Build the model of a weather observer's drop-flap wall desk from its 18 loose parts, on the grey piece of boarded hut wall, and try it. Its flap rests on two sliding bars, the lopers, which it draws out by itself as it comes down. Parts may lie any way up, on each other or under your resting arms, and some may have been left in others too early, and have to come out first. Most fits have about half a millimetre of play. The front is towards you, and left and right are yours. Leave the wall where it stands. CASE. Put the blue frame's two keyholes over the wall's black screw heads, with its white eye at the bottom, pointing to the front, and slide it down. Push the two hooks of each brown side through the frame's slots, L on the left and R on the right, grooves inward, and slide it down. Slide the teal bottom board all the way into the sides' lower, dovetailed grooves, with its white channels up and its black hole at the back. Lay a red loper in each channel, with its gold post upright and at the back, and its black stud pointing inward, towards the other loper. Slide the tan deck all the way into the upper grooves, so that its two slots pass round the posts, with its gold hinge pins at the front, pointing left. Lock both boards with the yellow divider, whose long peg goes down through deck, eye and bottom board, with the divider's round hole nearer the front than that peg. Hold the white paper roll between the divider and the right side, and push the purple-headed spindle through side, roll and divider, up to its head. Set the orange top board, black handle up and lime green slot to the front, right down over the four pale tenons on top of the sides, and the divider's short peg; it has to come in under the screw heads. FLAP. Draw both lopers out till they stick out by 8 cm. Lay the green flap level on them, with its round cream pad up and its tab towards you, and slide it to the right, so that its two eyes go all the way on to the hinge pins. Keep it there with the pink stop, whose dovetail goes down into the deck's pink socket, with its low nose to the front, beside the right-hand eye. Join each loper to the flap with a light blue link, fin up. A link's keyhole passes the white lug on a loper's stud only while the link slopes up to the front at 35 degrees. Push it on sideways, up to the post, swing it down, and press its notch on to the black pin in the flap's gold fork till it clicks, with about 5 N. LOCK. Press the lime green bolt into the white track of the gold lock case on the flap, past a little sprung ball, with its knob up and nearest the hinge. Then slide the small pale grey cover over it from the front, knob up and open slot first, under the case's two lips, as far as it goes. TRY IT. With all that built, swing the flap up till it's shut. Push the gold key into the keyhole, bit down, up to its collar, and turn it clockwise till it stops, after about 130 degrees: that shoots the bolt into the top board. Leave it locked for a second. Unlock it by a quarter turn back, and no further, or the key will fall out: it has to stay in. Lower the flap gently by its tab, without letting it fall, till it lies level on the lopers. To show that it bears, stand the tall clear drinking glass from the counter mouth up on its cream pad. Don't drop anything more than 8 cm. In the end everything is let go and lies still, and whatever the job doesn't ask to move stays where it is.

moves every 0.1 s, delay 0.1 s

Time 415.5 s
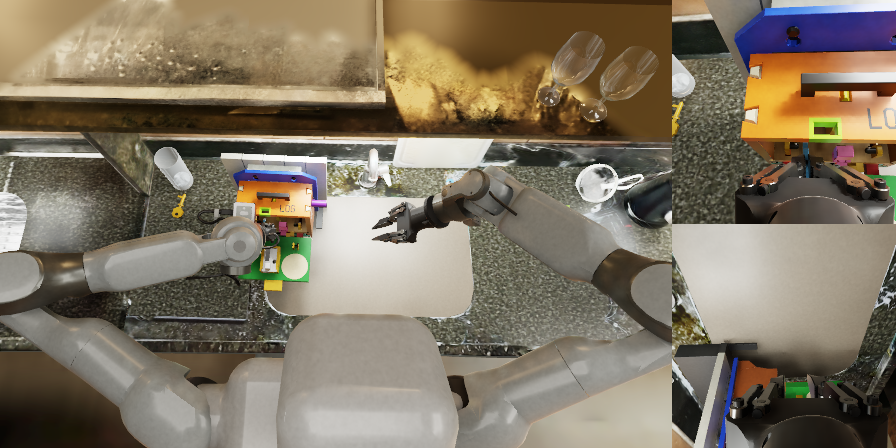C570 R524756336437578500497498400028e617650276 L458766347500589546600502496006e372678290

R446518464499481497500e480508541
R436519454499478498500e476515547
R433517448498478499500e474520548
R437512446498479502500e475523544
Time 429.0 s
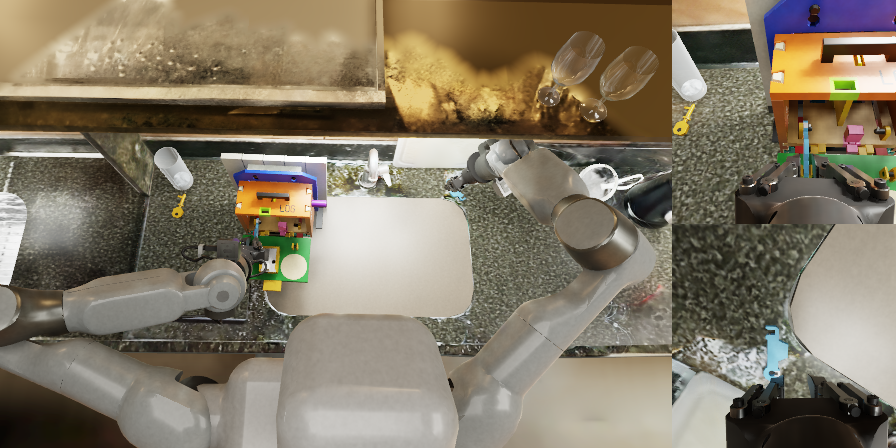C570 R586791385486597521417499445028e604659300 L453765339504580560600499494015e364681276

R507499502
R503500500
R503499500
R503499500
R503500500
R502500500
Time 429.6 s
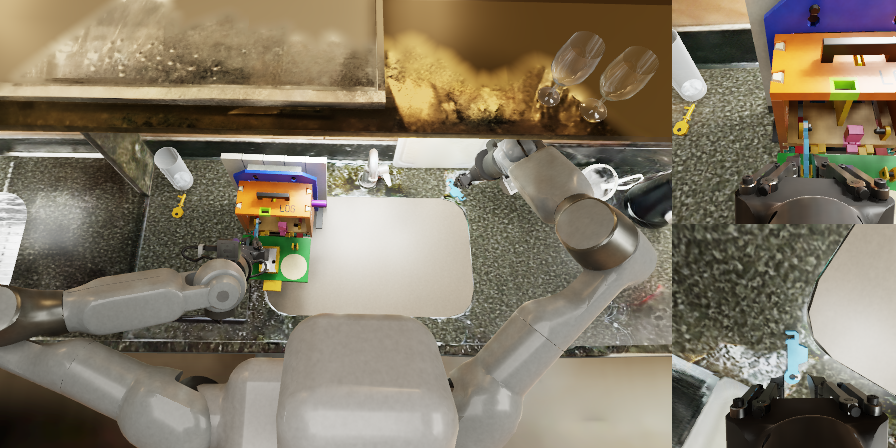C570 R590791386488597522415501447028e604659299 L453765339504580560600499494015e364681276

hold
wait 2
R500502501500500500493
R500503501500501500493
R499505501500501500495
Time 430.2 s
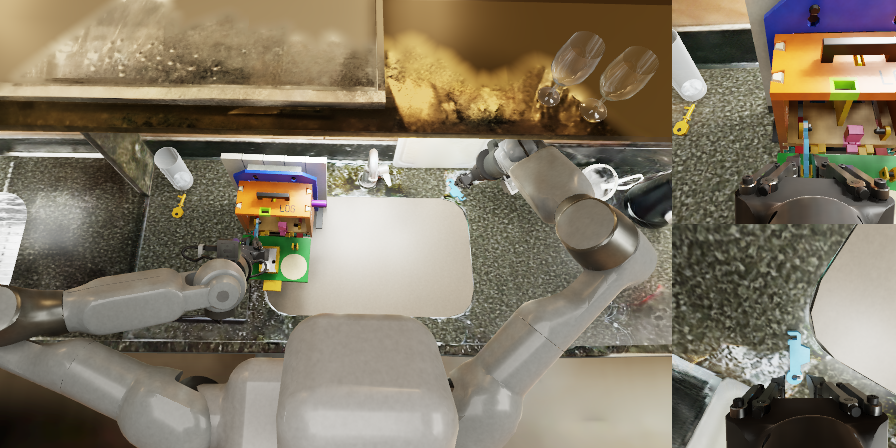C570 R590791386488597522414501448025e604659299 L453765339504580560600499494015e364681276

R498505501
R498505501e491498506
R498505502e490497507
R499504500
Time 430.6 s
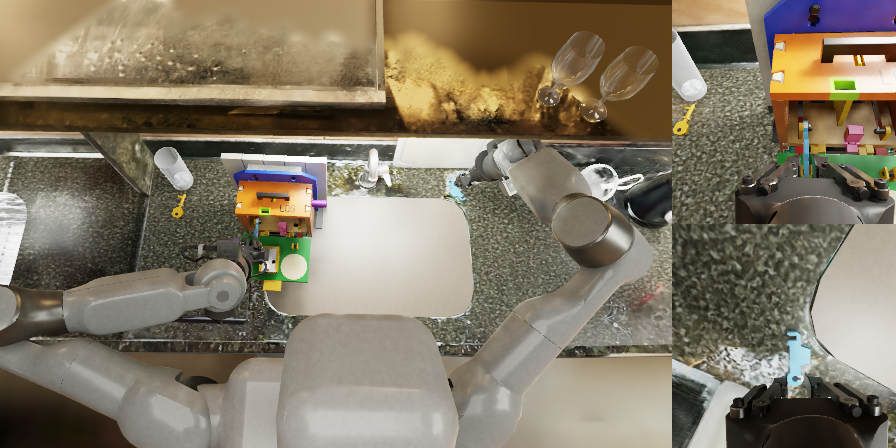C570 R590793387488597522414501449022e603659301 L453765339504580560600499494015e364681276

R498504501
R498505501
R497505502
R497505502
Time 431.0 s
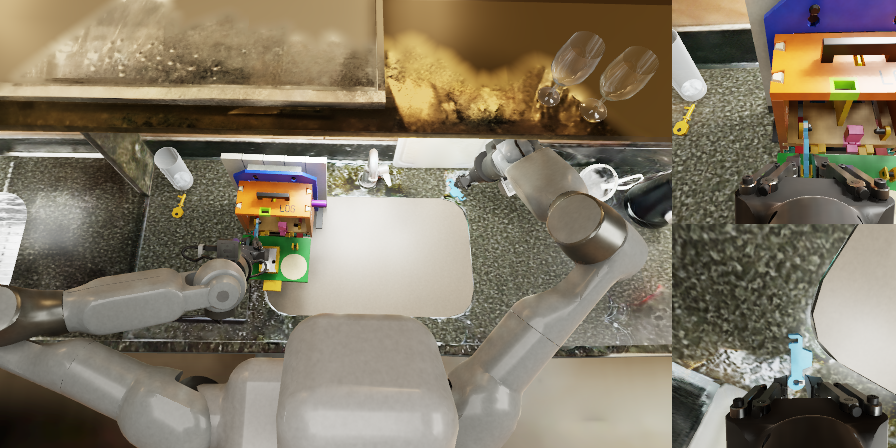C570 R590794387488597522414501449022e601660302 L453765339504580560600499494015e364681276

R497505503
R497505502e492499506
R497504502e492499506
R499505501
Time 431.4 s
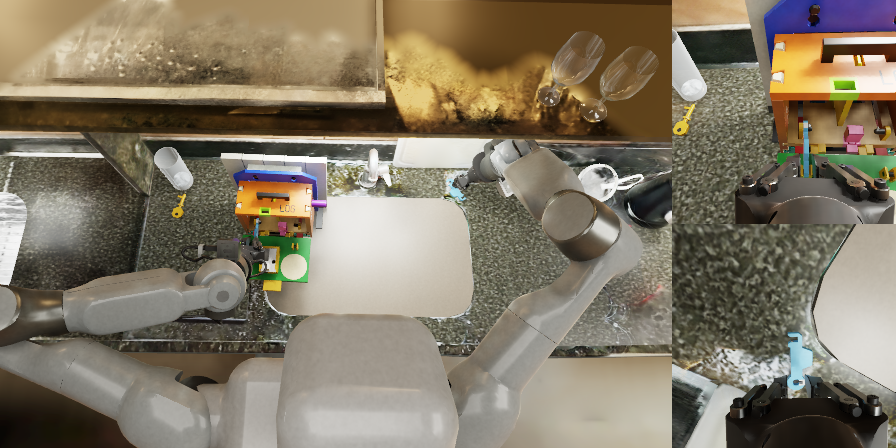C570 R590796387488597522414501449022e600660303 L453765339504580560600499494015e364681276

R498505501
R497504500
R497504501
R497504502
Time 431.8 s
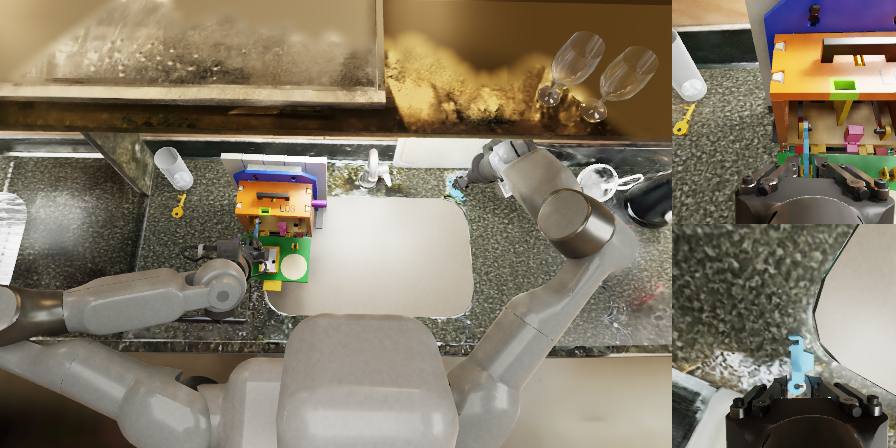C570 R590798387488597522414501449022e599661305 L453765339504580560600499494015e364681276

R497505503
R496504503
R496505502
R496504502
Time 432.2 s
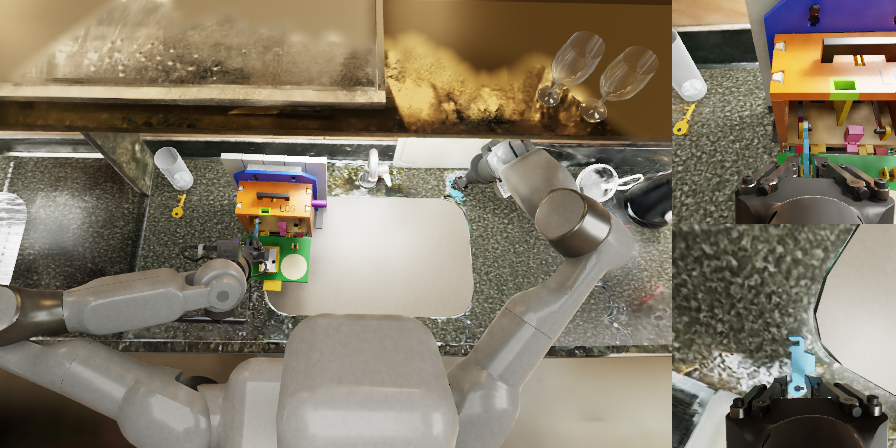C570 R590799388488597522414501449022e599662305 L453765339504580560600499494015e364681276

R497504502
R497503502
R498503502
R498503501
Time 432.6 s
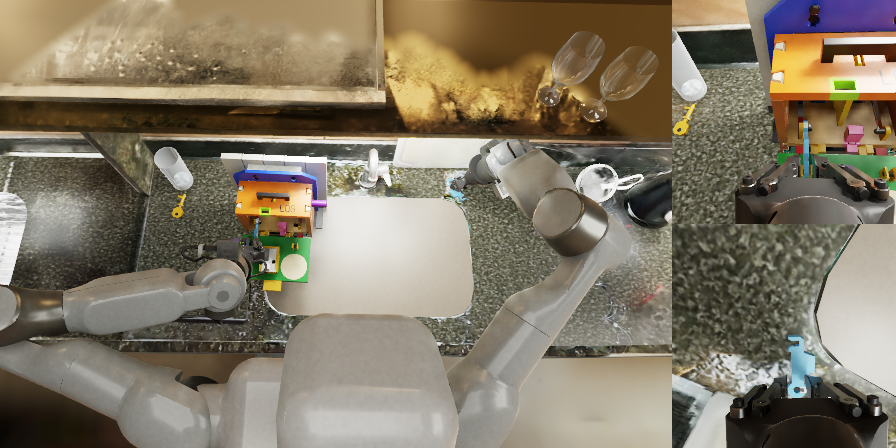C570 R590801388488597522414501449022e598663306 L453765339504580560600499494015e364681276

R497503501
R497504501
R500500500
R500500500
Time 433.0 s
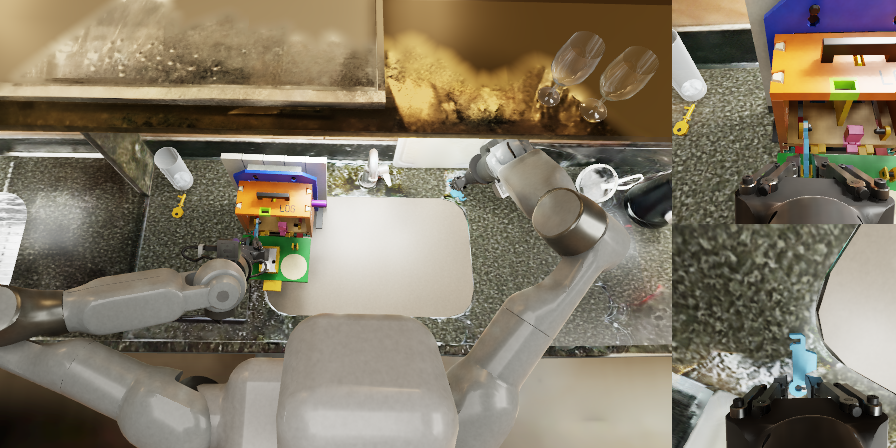C570 R590801389488597522414501449022e598664306 L453765339504580560600499494015e364681276

hold
hold
R499501500500500500484
R499501500500500500484
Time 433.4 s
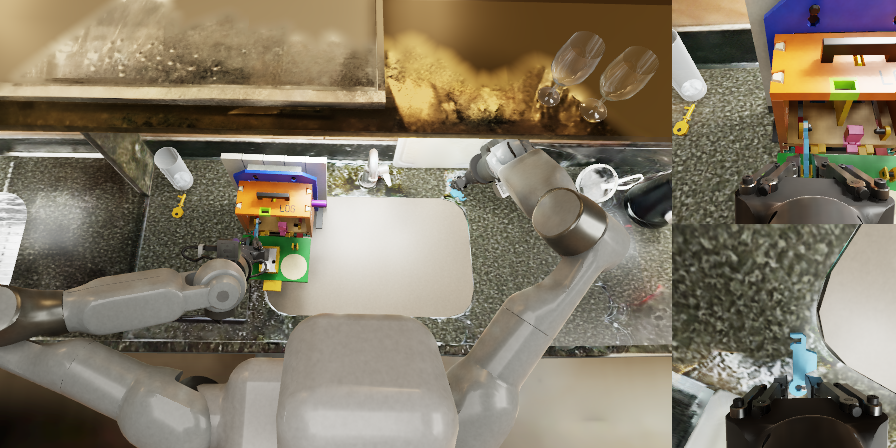C570 R590801389488597522414501449019e598664306 L453765339504580560600499494015e364681276

R499501500500500500490
R499500500500500500491
R499500500500500500491
R499498500
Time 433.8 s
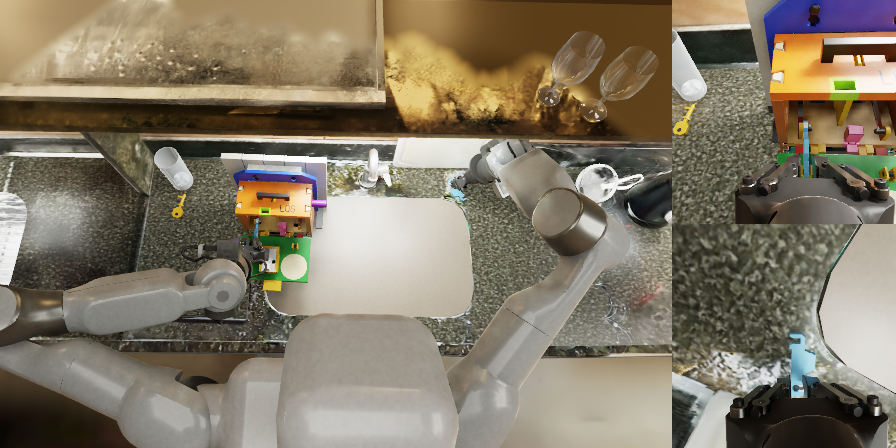C570 R590801389488597522414501449016e598664306 L453765339504580560600499494015e364681276

R500495500
R499488500500500500493
R499482500500500500493
R500484500500500500493
